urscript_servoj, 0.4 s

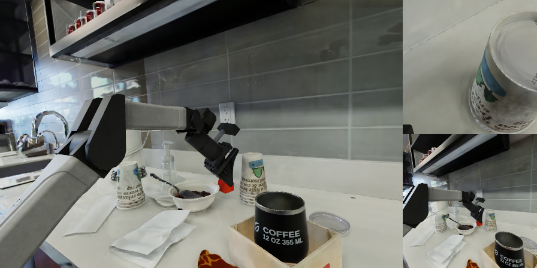R joints 11 139 134 -44 23 27, 591 70 60, 66 -27 -70, -41 -91 -3, 35. Camera 118 -324 272, 69 72 -9, 72 -69 -7
servoj([0.1995, 2.4313, 2.3387, -0.7758, 0.4071, 0.4787])
rq_move(136)

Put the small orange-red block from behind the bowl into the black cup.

servoj([0.1599, 2.1797, 2.2534, -0.8330, 0.3702, 0.4301])
rq_move(177)
